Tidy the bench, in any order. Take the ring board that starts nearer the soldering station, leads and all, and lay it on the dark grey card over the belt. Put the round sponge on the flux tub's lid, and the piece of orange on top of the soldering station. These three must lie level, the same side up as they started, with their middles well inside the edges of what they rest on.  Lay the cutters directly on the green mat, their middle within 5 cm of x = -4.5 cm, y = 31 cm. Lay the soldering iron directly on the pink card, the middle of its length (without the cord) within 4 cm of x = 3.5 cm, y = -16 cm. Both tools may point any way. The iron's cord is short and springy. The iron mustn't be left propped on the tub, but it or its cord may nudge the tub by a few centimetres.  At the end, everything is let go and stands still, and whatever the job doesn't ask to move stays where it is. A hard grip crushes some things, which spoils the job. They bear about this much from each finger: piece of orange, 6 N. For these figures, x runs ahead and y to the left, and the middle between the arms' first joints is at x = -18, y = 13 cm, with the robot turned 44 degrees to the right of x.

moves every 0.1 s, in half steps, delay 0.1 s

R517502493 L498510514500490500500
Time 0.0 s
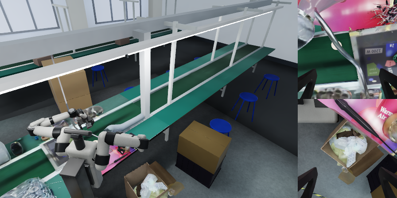C534 R440823523500600499516501599089e487734463 L355783555498600503418500442089e286730494

R535504482 L495522527498480500500
R558506474 L494532538498474500500
R566508469 L496540535494472503500e519514527
R554508471e493456461 L498532527494476503500e520500521
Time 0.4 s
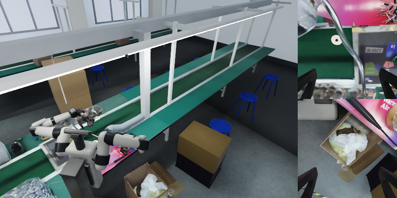C534 R448823520500600500515500599089e487730457 L354787562498600503428500431089e287733497

R558508472e490458463 L502514534502476502494
R563500477 L505510542506474501494
R562498485 L505524528498478500500
R557504478 L502536524494472501500e525504526
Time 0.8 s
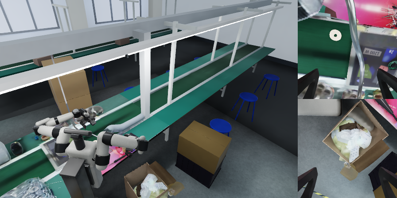C534 R459825515499600498516502599089e486723449 L353791569496600503442500419083e291735502

R551504479 L501540530494466501500e532500531
R536504486 L505534540498462500494
R517504493 L510524545500464500494
R499504496 L510538535498464498494
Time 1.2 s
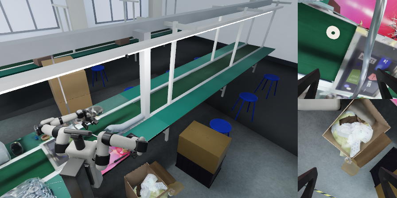C534 R468824512500600499517501599089e485720444 L352799576495600498464496407078e296738508

R497504496 L505548528496462499500e536510530
R498504498 L504550524496464499500e535506527
R498504498 L506546525499464496500
L509540531505464495500
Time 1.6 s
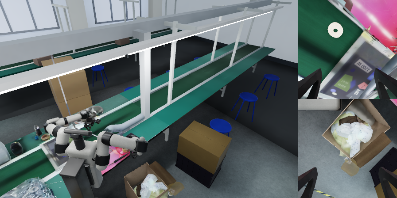C534 R468825512500600499516501599089e485720444 L351809582496600495491495401074e303742514

L508548525503462495500
L503562518501462496500e530536519
L503558518501462496500e529536517
Re492492503 L504554513502462498500
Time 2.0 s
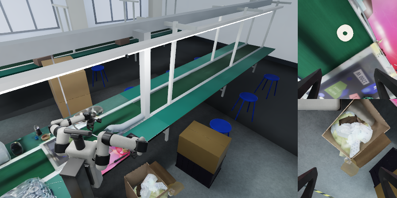C534 R468825512500600499516501599089e485720445 L351818588500600499518499402074e308748518

Re492492503 L508556511504462499500
R502492510 L505558507502464500500
R500492512 L505558505500464500500
R496504490 L501556506498462502500
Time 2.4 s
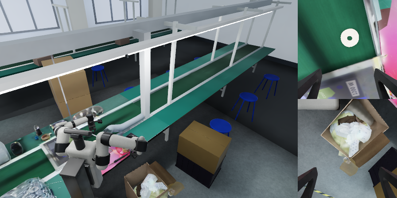C534 R468824513501600500516500599089e484719445 L351828591500600501544501410074e314757520

R498506488 L504556501498462502500
L508558499498462502500
L508560497496462503500
L507540493496478501500
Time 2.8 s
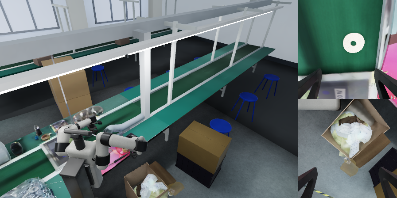C534 R468824512500600499516501599089e484719445 L350839593497600501567503426074e322766522

L510534490496484499500
L505532495498480500500
L501534496498478502500
L509532490496484501500
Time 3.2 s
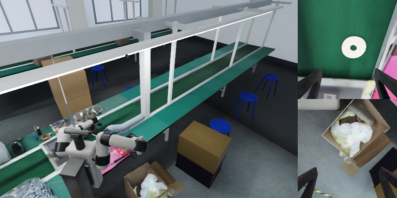C534 R468825512500600499516501599089e484719445 L350845593497600499577502437074e329772523

L507526491496488499500
L503518493498490500500
L501516496498492500500
L503516493498492500500
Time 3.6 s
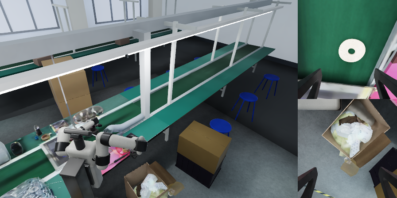C534 R468825512500600499516501599089e484719445 L350849592497600497582501443074e333775523

L501514496500492500500
L503514495498494500500e509498503
L501514494498494500500e509496505
L505510495
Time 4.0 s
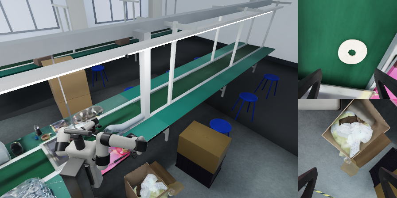C534 R468825512500600499516501599089e484719445 L349853591496600496585502447074e335776523

L506502499
L508500501
L508500501
L506500499
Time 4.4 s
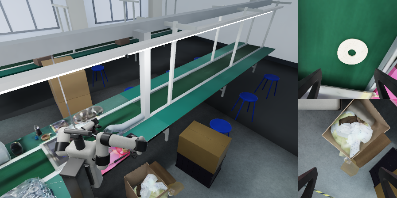C534 R468825512500600499516501599089e484719445 L349854591496600496585502448074e335776523

L504500499
hold
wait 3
L504518497500494500500
L506536497500490500500
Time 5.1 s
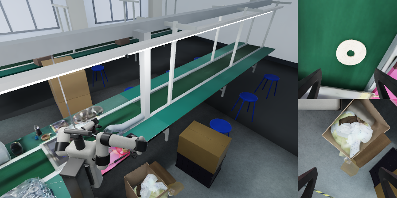C534 R468825512500600499516501599089e484719445 L350853591497600497586501449074e336776523

L509548490498492500500
L508548486496494501500
L505532495498496500500
L506524497
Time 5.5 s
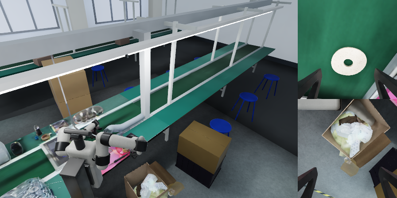C534 R468825512500600499516501599089e484719445 L351861590498600495589500455074e341778523

L504520499
L500518498
L498514498
L498508500
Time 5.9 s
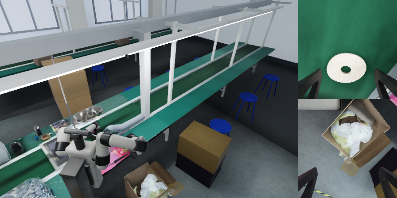C534 R468825512500600499516501599089e484719445 L352865590498600495589500455074e344778523

L498508498
L498510500
L498512500e508484509
L498510500e510480510
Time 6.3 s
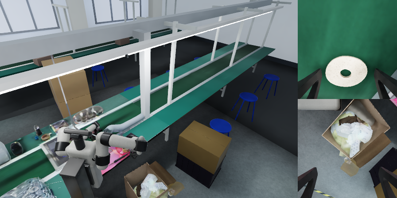C534 R468825512500600499516501599089e484719445 L352867589498600495589500455074e346778523

L498508500
L498504500
hold
hold
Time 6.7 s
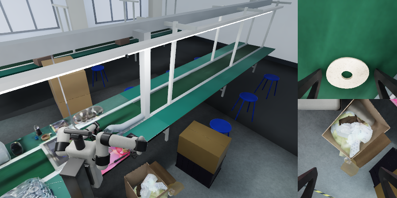C534 R468825512500600499516501599089e484719445 L351867590498600495590500455074e347775525

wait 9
L500504500
L500506500
L500506500502500500492
L502506500502502500492
L499508496500502500485e500500500
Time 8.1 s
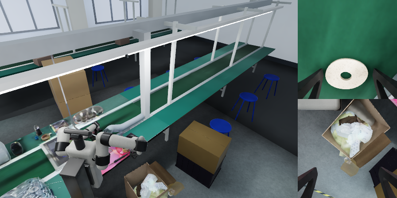C534 R468825512500600499516501599089e484719445 L352867590498600496590500455068e348775525

L495506497498502500485
L500500500500500500485
L500500500500500500485
L502502498500500500492
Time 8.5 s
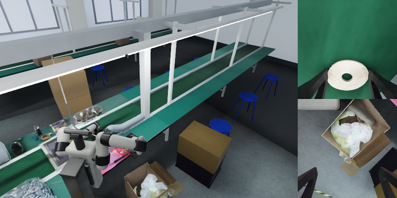C534 R468825512500600499516501599089e484719445 L353867591498600497589500455057e348775525

L500500498500500500492
L498500498500500500492
L499502496
L499502496
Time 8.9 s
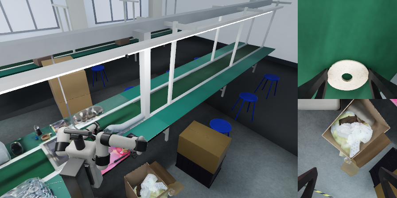C534 R468825512500600499516501599089e484719445 L353867591499600497589500455057e347775525

L499502496e505496503
L499502496e507494503
hold
hold
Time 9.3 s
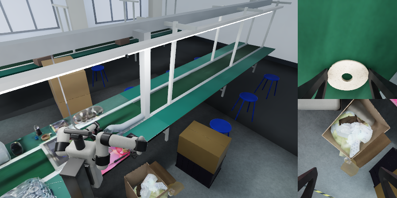C534 R468825512500600499516501599089e484719445 L353867591499600497589500455057e347774525

hold
L498490502e499490504
L498482502e488492502
L495464507
L492448515
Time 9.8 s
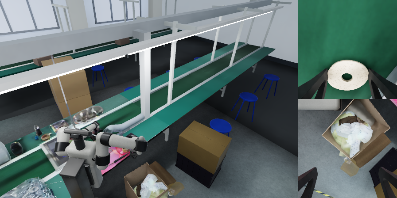C534 R468825512500600499516501599089e484719445 L353866589499600495589499455057e345774525

L494464513
L496482511
L501494504
L502496502
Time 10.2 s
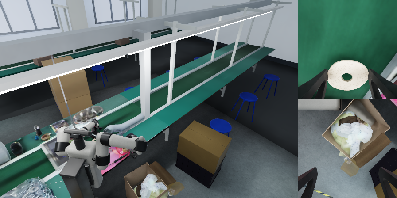C534 R468825512500600499516501599089e484719445 L352861591499600497589500455057e342773525

L503496504
hold
hold
L501496504
L501498504
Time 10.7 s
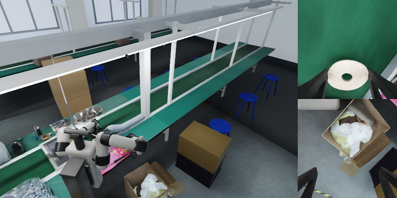C534 R468825512500600499516501599089e484719445 L352861591498600496589500455057e342773525

hold
L505472507500508500490
L510444512500516500490
L521408515501522496490
L518390511502526498490
L522388498499528496490
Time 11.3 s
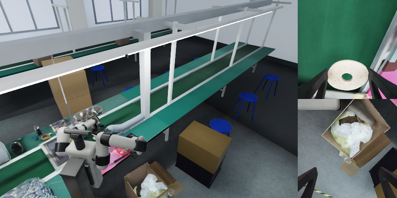C534 R468825512500600499516501599089e484719445 L356848593498600497582499443057e337767526

L527390493497528496490
L536394486497528496490e475412506
L546394482499530496490
L557400478501532496490
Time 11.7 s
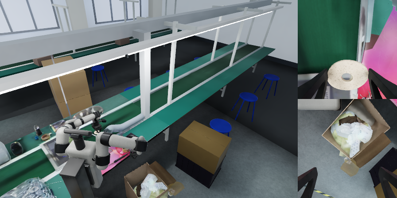C534 R468825512500600499516501599089e484719445 L364827590500600495568496427057e331753527

L567410474499532496490
L568440470498528498490
L565460475500524498490
L570472472500524498490
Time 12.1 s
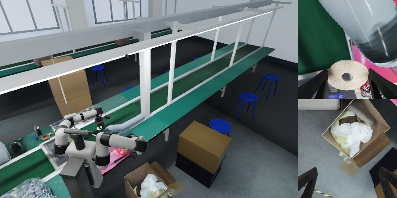C534 R468825512500600499516501599089e484719445 L376811586500600497551497414057e332740527

L547484478498516498490e524470498
L547496478498516500490e528476499
L554496485505518503490
L567498478507520503490
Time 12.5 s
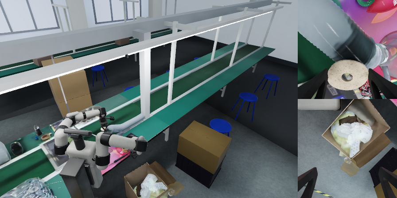C534 R468825512500600499516501599089e484719445 L387809581500600495540495408057e337736527

L550502483504514501490
L546510484504514501490
L550520483505516503490e538498500
L563524477505520503490e548498498
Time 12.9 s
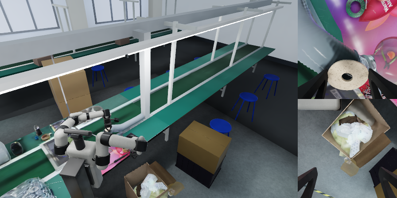C534 R468825512500600499516501599089e484719445 L398810578499600498529499404057e343736528

L551512479502514500490
L546512486504514499490
L550526483504516501490
L559536480505518503490
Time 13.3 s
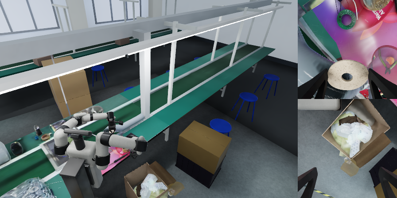C534 R468825512500600499516501599089e484719445 L408813574498600501519501402057e350737527

L549526477502514500490
L541530481502514500490
L540538485504516501490e537510494
L551548477502518502490e547514490
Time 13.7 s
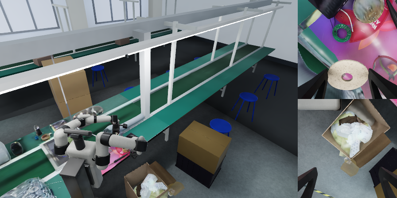C534 R468825512500600499516501599089e484719445 L418818571498600505508505400057e357739527

L547528476500514498490
L543530480502514498490
L538546483504518499490
L543560476502520502490
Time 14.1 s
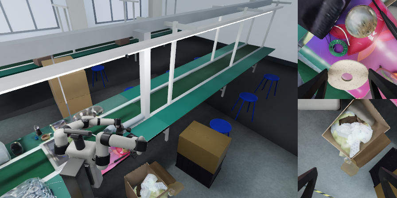C534 R468825512500600499516501599089e484719445 L427825567499600506496506400057e365742525

L537538479500514500490
L535538480500514498490
L532554482500518498490
L527566481498518500490
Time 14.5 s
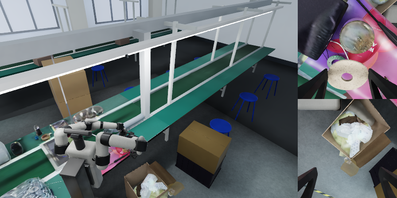C534 R468825512500600499516501599089e484719445 L435834565500600509485509402057e370747523

L521548480498514500490
L519538483498512498490
L510538490498510500490
L503538491498508500490
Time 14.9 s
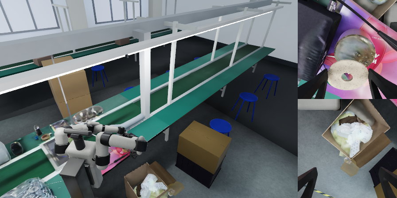C534 R468825512500600499516501599089e484719445 L439843563502600509475509404057e374752521

L502534489498508500490
L505528491498506500490
L501518494
L501514494
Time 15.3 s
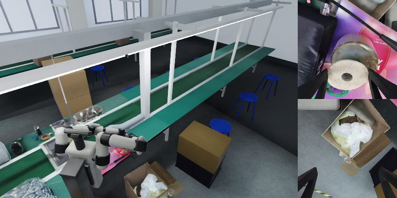C534 R468825512500600499516501599089e484719445 L440849562502600508471509405057e376755520

L501514496
L501514494
L501512492
L501512494
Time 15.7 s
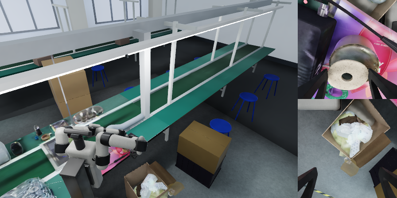C534 R468825512500600499516501599089e484719445 L440850562502600508471509405057e376756519

L499512496
L497512496
L499510496
L499510496
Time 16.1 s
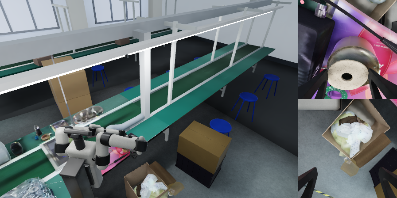C534 R468825512500600499516501599089e484719445 L440852562502600508471508405057e377757519

L499508496500502500523
L499504496500502500523
L498504498500500500516
hold
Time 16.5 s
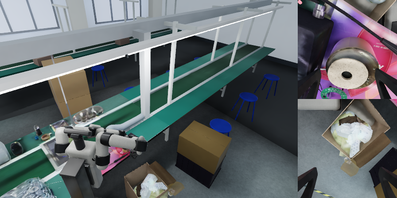C534 R468825512500600499516501599089e484719445 L440853561502600508471508405077e377757519

hold
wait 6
L500492500
L500482500
L489462508
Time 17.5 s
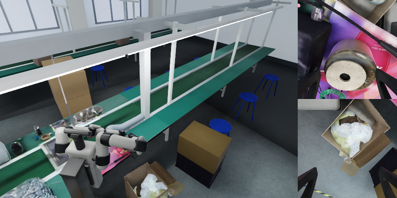C534 R468825512500600499516501599089e484719445 L441852560503600507470508405078e376757519

L479444520
L460446537497496505500
L445456546493492505500
L443462546492492503500
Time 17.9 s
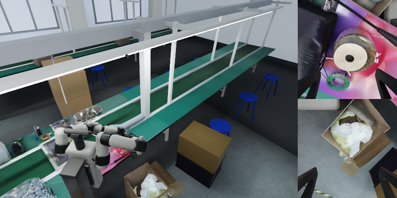C534 R468825512500600499516501599089e484719445 L436844564502600507470507405078e372752522

L443480544492494499500
L452496539493494495500
L453504532493494497500
L462504525493494497500
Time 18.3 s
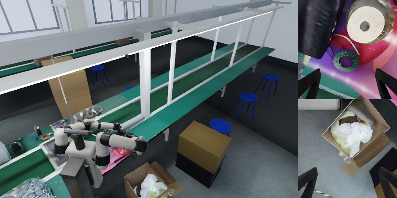C534 R468825512500600499516501599089e484719445 L425841573501600504473505404078e366748524

L482500513493496497500
L491508508
L494514503498498498500
L494518501
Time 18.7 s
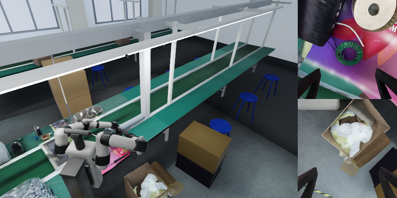C534 R468825512500600499516501599089e484719445 L421842577502600502475503403078e363749525

L496516503500498498500
L495512509
L499508506499496496500e492514501
L499508506e492514501
